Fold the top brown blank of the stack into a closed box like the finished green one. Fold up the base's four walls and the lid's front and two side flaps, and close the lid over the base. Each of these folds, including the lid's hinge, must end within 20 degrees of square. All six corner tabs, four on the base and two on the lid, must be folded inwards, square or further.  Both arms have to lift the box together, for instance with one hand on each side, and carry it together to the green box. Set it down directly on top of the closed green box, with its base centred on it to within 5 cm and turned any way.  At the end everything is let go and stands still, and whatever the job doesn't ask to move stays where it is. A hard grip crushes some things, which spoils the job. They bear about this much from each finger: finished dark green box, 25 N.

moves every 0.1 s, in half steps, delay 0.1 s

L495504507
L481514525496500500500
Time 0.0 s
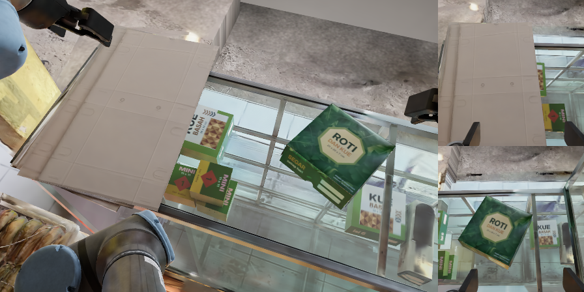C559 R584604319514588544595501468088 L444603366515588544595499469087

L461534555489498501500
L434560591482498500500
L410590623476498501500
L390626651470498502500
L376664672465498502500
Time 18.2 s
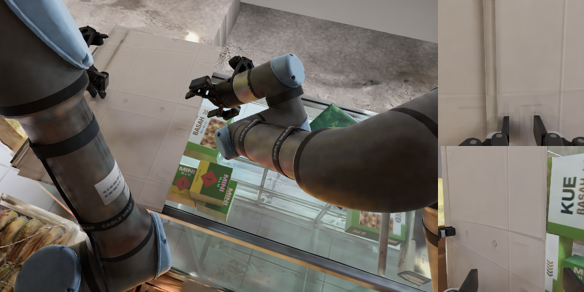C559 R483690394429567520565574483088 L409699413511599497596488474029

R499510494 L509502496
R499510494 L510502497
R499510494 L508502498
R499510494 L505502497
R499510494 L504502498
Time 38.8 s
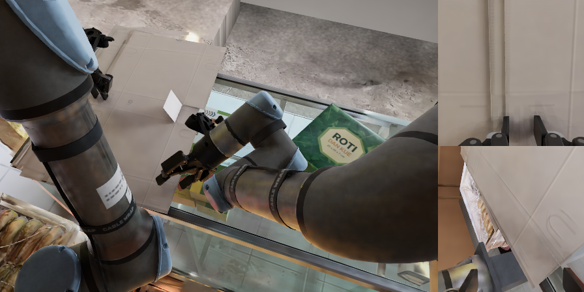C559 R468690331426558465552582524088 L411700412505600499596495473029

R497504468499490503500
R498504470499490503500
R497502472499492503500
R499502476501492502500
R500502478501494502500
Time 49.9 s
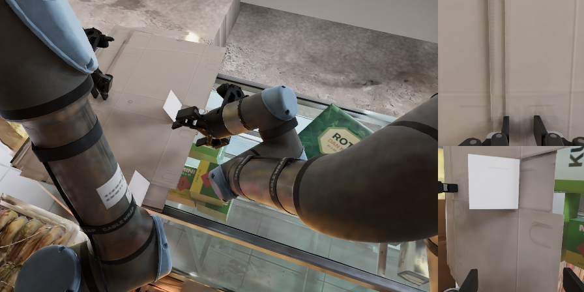C559 R475690370427566516564575486088 L411700412505600499596494473029

R505504511500506500500
R505504511
R505504511
R505506511499504498500
R505506511
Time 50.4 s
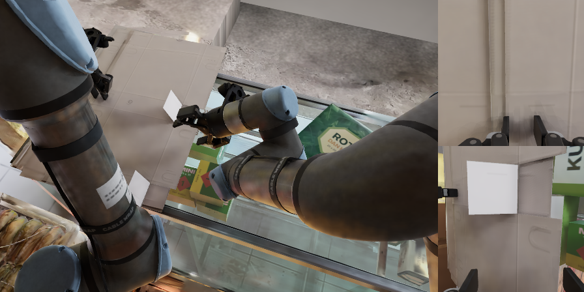C559 R476690371427566518564575485088 L411700412505600499596494473029

R504506512499506498500
R505506511
R505506511
R504504512500504500500
R503504510
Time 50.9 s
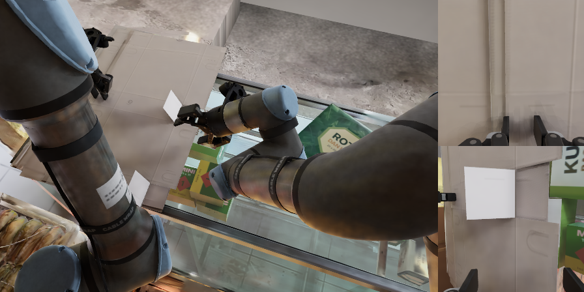C559 R476691372428566519564575483088 L411700412505600499596494473029

R504504507
R503504505
R502504504
R502502504
hold
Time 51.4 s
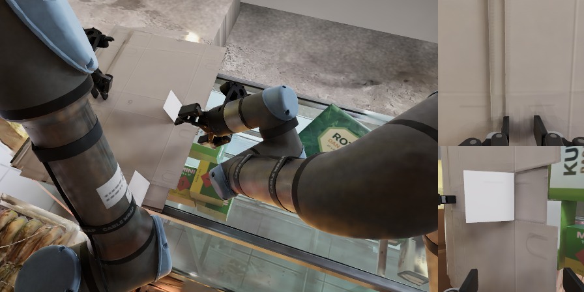C559 R477691373428566520564575483088 L411700412505600499596494473029

hold
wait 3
R497510499
R496522500
R492532502
R489538501
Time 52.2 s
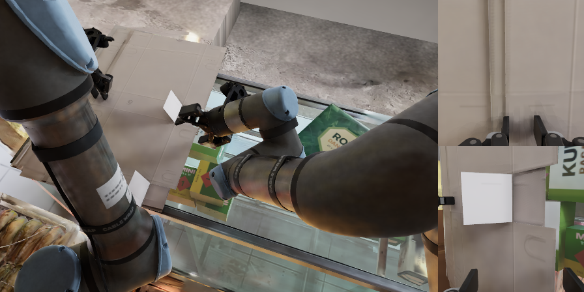C559 R477692373428566520564575482088 L411700412505600499596494473029

R484530504
R478520504
R472512507
R468506507
R471490505
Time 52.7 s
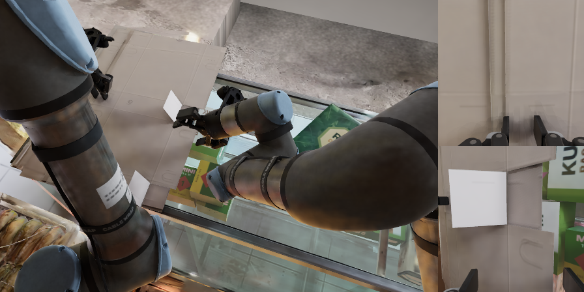C559 R474696374428566520564575482088 L411700412505600499596494473029

R476478505
R481472503
R486464503
R487454502
R490458503
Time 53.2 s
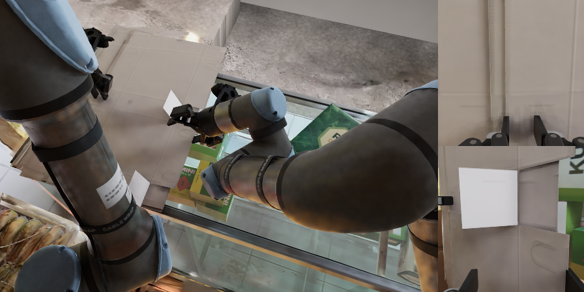C559 R471694375428567520564575482088 L411700412505600499596494473029

R479446504 L500476500
R468434507 L498454501
R474452506 L498456501
R484472504 L497462504
R497494499 L499476503
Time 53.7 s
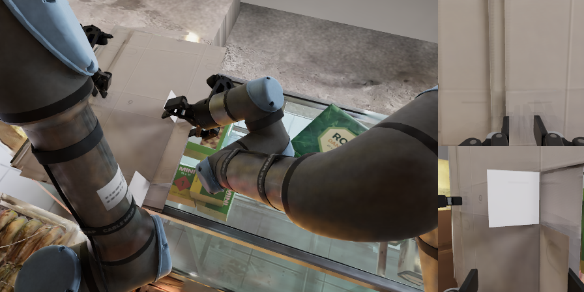C559 R468687376428566520564575482088 L411697412506600499596494473029

R505508497 L499486503
R509514496 L499492503
R511518495 L498494501
R511522495
R509520496
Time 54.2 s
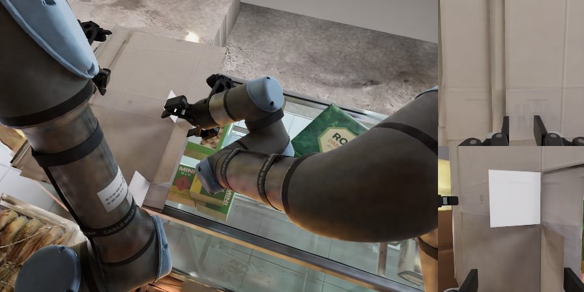C559 R469687376428566520564575482088 L411694412506600499596494473029

R509518496
R509516496
R507516496
R507514496
R507514496
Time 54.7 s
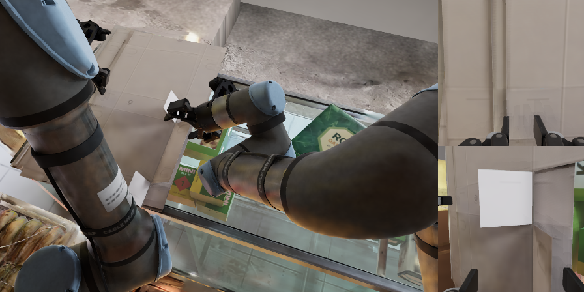C559 R470690375428566520564575482088 L410694412506600499596494473029

R505512497
R505510497
R505510497
R505510497
R505508497
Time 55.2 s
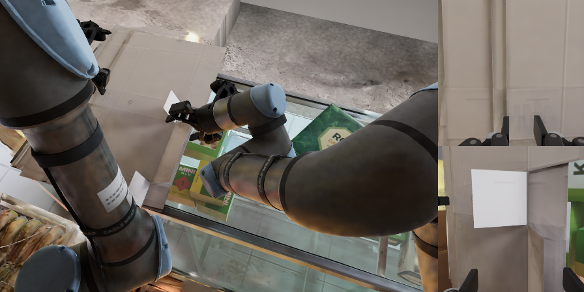C559 R471692375428566520564575482088 L410694412506600499596495473029

R505508497
R505508497
R504508498
R503508496
R503510496
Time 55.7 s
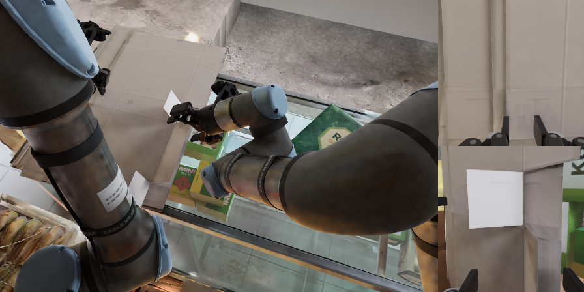C559 R471693375428566520564575482088 L410694412506600499596494473029

R503510496
R504508498
R504506498500500500460
R504504498500500500460
R501502497500500500460
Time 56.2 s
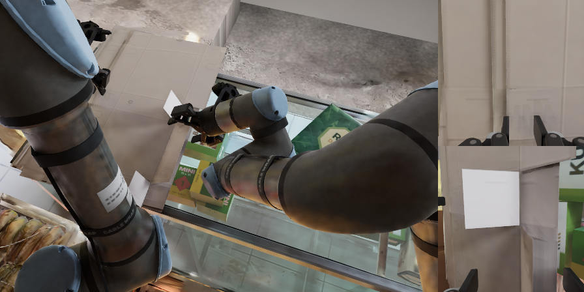C559 R472694375428566520564575482088 L410694412506600499596494473029

hold
R501502497500500500460
R499502498500500500460
R500500500500500500460
R500500500500500500460
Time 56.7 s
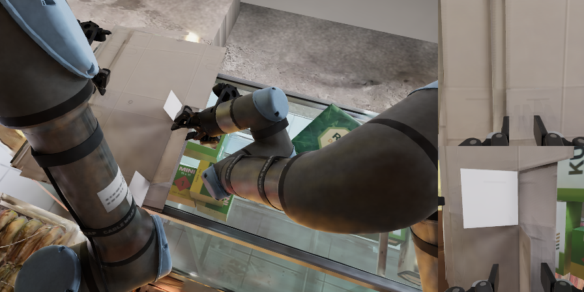C559 R472694375428566520564575482042 L411694412506600499596494473029

R500500500500500500465
R500500500500500500479
R500500500500500500492
R500500500500500500493
hold
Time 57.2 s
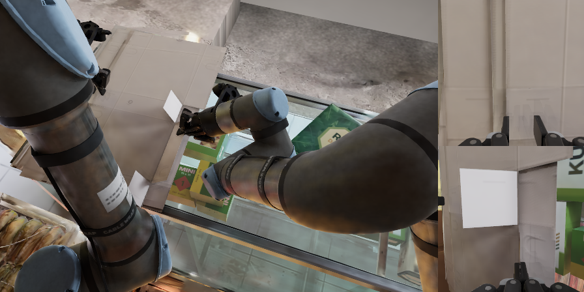C559 R472694375428566520564575482002 L411694412506600499596494473029

hold
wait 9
R504500498 L501498488499500498540
R509500496 L500496478497500495540
R513500496 L501494466497500490540
R517498494 L501494457496500488540
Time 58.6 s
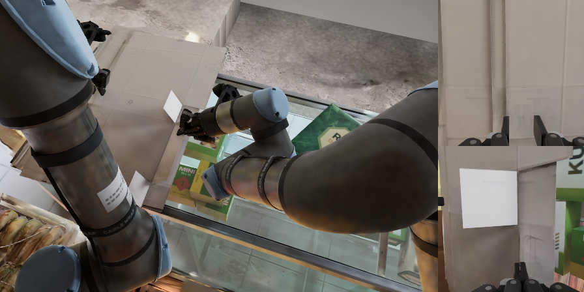C559 R472694374428566520564575482002 L411694411506600499596494473036

R521496494 L501492453496500487540
R521494494 L502492450496500487529
R521494494 L501492448496500487518
R520494495 L503492452496500487518
R520494495 L503492452497500486506
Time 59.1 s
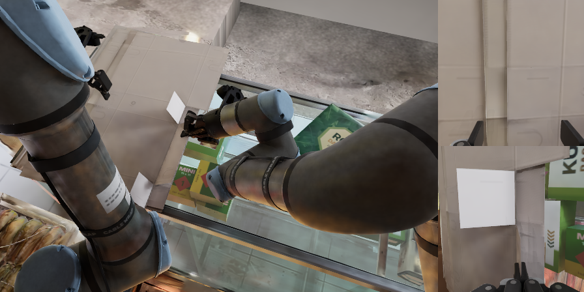C559 R475695373428567520564575482002 L411693404513599497596487474083

R520494495 L503492452497500486500
R520494495 L503492452497500486500
R520494495 L502492450497500486500
R519494493 L502492450495502485500
R521494492 L502492450495502485500
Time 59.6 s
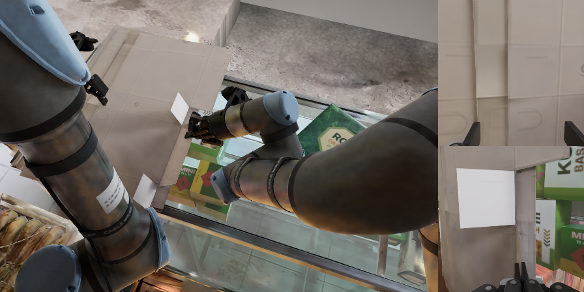C559 R478695372428567520564575482002 L411692397520598495594480474087

R521494492 L502492450495500485500
R520494495 L501492453497500486500
R520494495 L503492452497500486500
R520494495 L503492452497500486500
R520494495 L502492450497500486500
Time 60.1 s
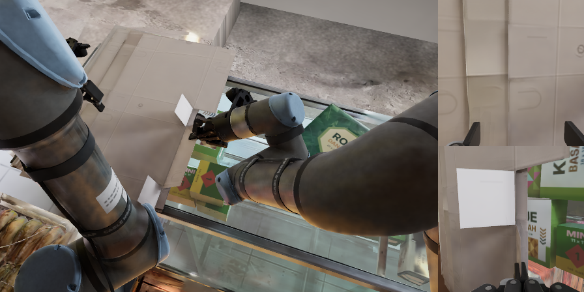C559 R481695371428567520564575482002 L411691390527596493592472474087

R520494495 L502492450496500487500
R520494495 L502492450496500487500
R521494494 L502490450495500485500
R521494494 L502490450496500484500
R519494493 L504492453497500486500
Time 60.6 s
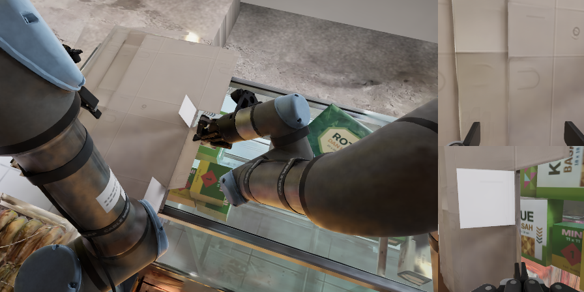C559 R484695370428567520564575482002 L411689383534594491590465475087

R515496495 L503492452497500486500
R512496496 L503492452496500487500
R508498498 L503492452496500487500
R508500498 L502492450496500487500
R506500499 L502492450496500484500
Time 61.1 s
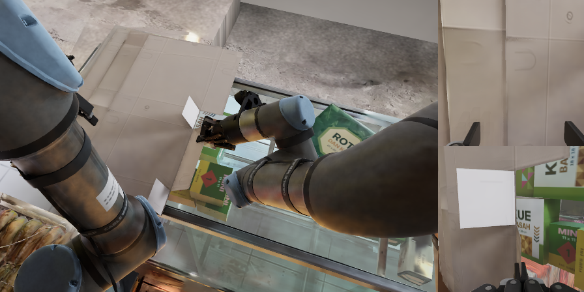C559 R486695369428567520564575482002 L411688376541591489587458476087

R506502499 L502490450496500484500
R506502499 L502490450496500484500
R506504499 L502492454497500486500
R506504499 L504492453496500487500
R506506499 L503492452496500487500
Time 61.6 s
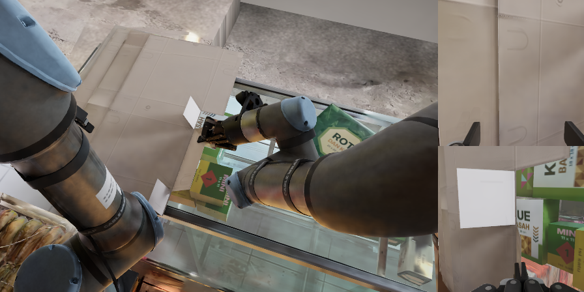C559 R487695369428566520564575482002 L411687369548587487584451477087

R506506499 L503492452496500487500
R506506499 L502492450497500486500
R508506498 L502492450497500486500
R507506496 L502490450497500486500
R507506496 L502490450496500484500
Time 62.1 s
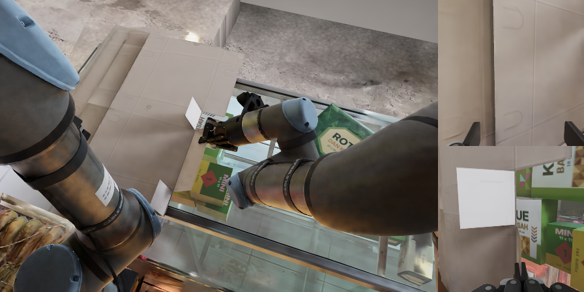C559 R487696369428566520564575482002 L412686362554583485580444478087

R505506497 L504492453496500487500
R504506498 L503492456496500487500
R504504500 L502494459496500488500
L503494461496500488500
L503494465497500490500
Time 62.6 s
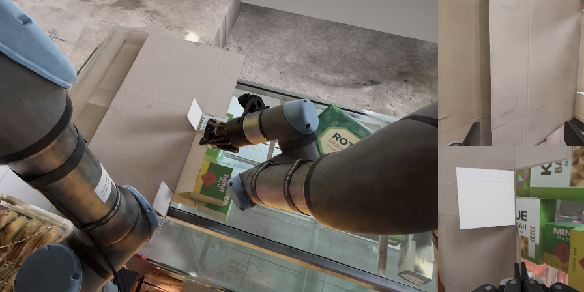C559 R488697368428566520564575482002 L412685355559579484576438479087

L502494468497500490500
L501494470498500492500
L502496472498500492500
L502496477499500494500
L503496479499500494500
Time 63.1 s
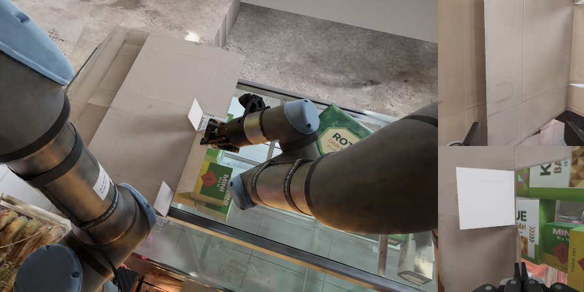C559 R488697368428566520564575482002 L412684350563576483573435480087

L502496481
L502496481499500494500
L501498484
L501498484
L500498487
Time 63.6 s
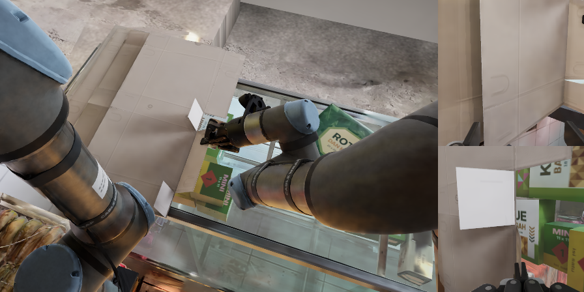C559 R488697368428566520564575482002 L412683348565574483571433480087

L501498488498500496500
L501498488
L502498490
L502498490
L502500490498500496500
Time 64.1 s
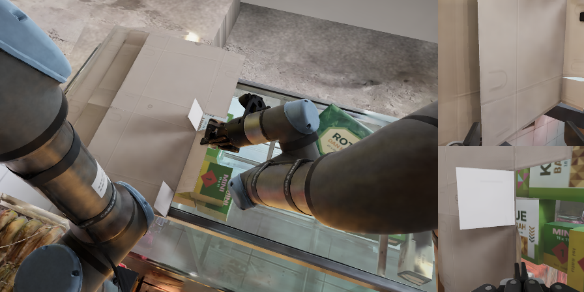C559 R488697368428566520564575482002 L412683346566573482570432481087

L502498490
L502498490
L502500490
L502500490500500496500
L502500490
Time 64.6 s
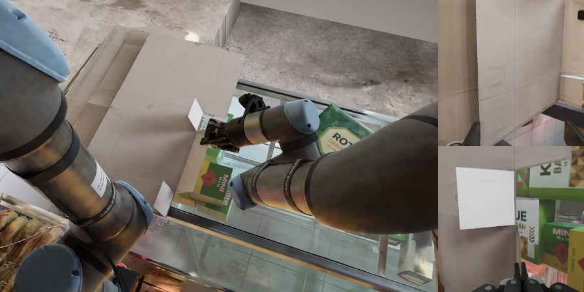C559 R488697368428566520564575482002 L412683345567572482569431481087

L502498490
L501500493
L502500495
hold
hold
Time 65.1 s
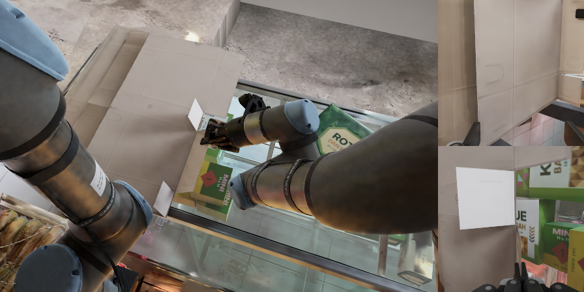C559 R488697368428566520564575482002 L412683344568571482568430481087

hold
L501510497
L501522497
L500534500
L500542500
L500546500
L500548500
L508538498
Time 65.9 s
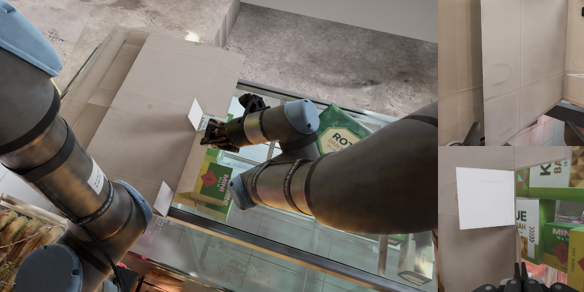C559 R488697368428566520564575482002 L412687344568571482568430481087

L516528496
L524518495
L530512494
L532496493
L534482492
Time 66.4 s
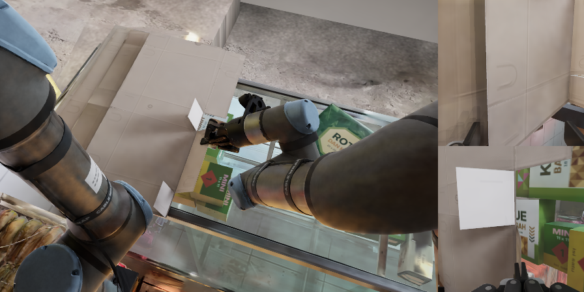C559 R488697368428566520564575482002 L415691343568571482568429481087

L544450489
L554424487
L565418483
L575420480
L571442480
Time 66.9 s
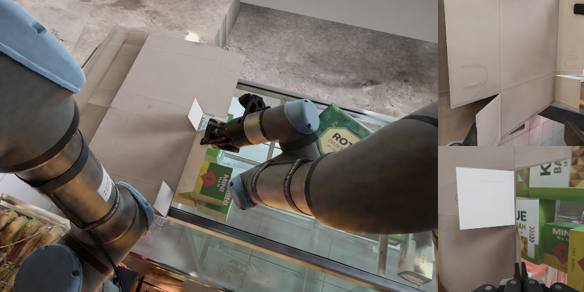C559 R488697368428566520564575482002 L421684341568571482568429481087

L565462483
L559478484
L554488487
L542494490
L540502491
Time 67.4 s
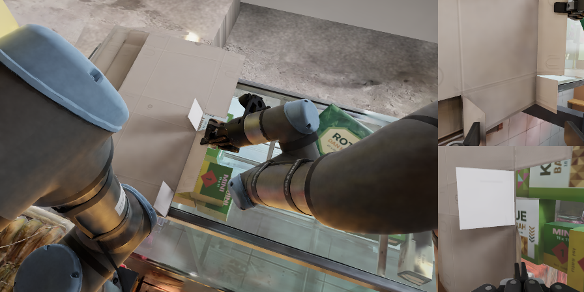C559 R488697368428566520564575482002 L431678338568571482568430481087

L539508489
L541514488
L542518490
L534516492
L513510498
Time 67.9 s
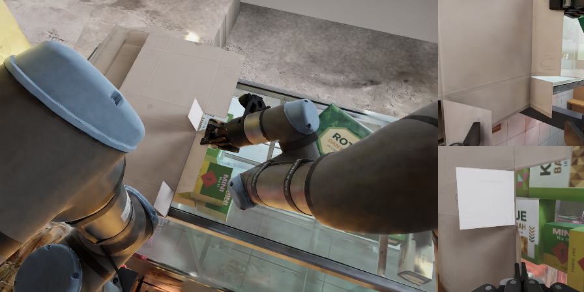C559 R488697368428566520564575482002 L437679337568571482568429481087

L493504504
L475500508
L463498512
L455496513
L457494513
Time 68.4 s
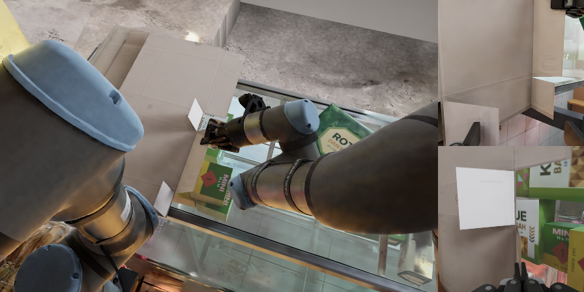C559 R488697368428566520564575482002 L436680337568571482568429481087

L455494513
L455494513
L453494514
L453494514
L452494515
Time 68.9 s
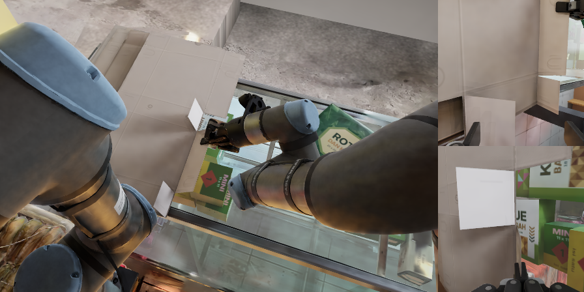C559 R488697368428566520564575482002 L430679339568571482568430481087

L455494513
L466498521
L475502530
L484506539
L489508546
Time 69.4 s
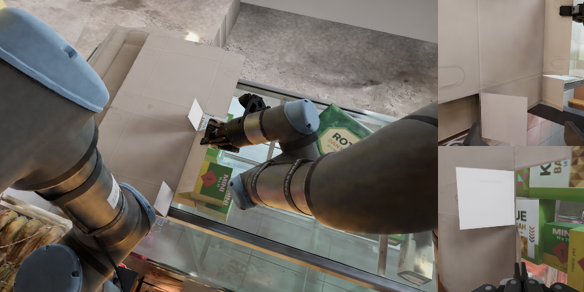C559 R488697368428566520564575482002 L424678341568571482568429481087

L491508549
L494510550
L494510550
L496508545
L494508546
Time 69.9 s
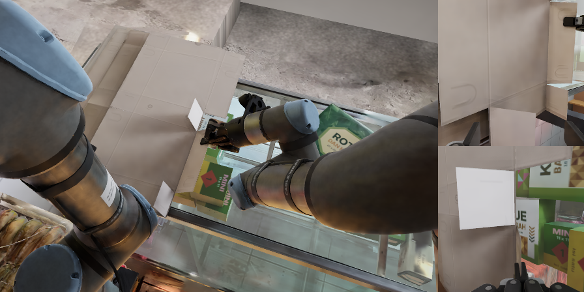C559 R488697368428566520564575482002 L423679348568571482568429481087

L494508546
L495510547
L494510550
L494510550
L494510550
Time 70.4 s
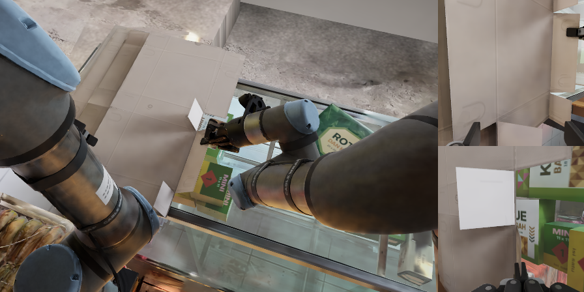C559 R488697368428566520564575482002 L422681355568571482568429481087

L495510552
L496510545
L496510545
L496510545
L495510547
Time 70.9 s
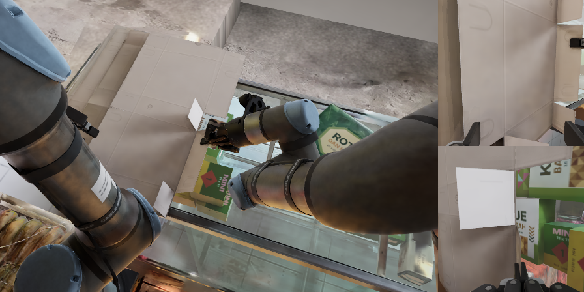C559 R488697368428566520564575482002 L421682361568571482568429481087

L494510550
L495510552
L495510552
L495510552
L496510545
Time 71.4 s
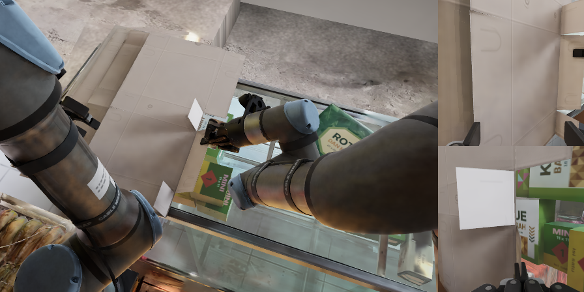C559 R488697368428566520564575482002 L420683368568571482568429481087

L498516532
L500524522
L502530513
L504534507
L504536504
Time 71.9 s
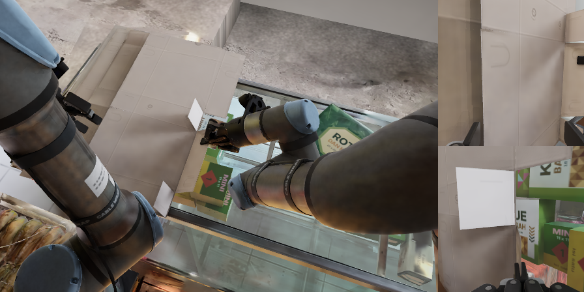C559 R488697368428566520564575482002 L420686373568571482568430481087

L507538501
L514532497
L521524496
L527516496
L530512494
